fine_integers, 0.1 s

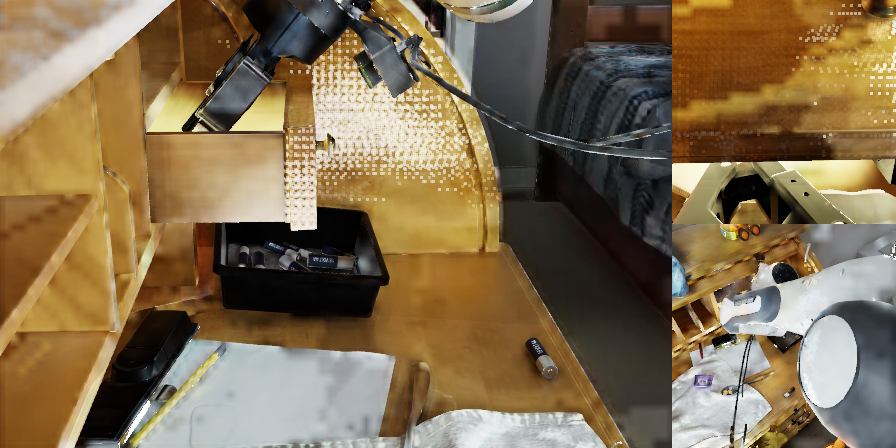R 749 -80 201, 62 22 -76, -32 95 1, 62. Camera 440 544 396, 26 -89 -37, -96 -28 0
74913,-7985,20071,-3950,24013,1588,6176

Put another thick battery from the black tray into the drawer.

74969,-8165,20088,-3892,24026,1580,6383
